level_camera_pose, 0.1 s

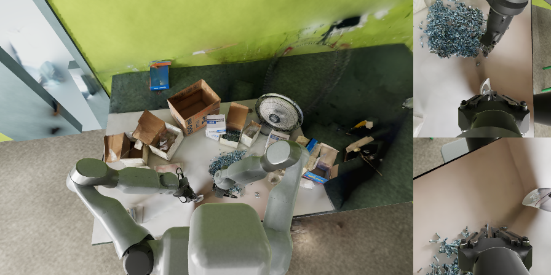R 92 1267 269, 0 100 0, -96 0 26, 13. L -38 1216 227, 48 88 -4, 30 -21 -93, 1. Camera 1288, 1 89 45, 100 -1 0
R523817317500600500404500526013 L490804307548588496530479407001

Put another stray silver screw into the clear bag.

R523818317500600500403500526015 L490804307548588496530479407000
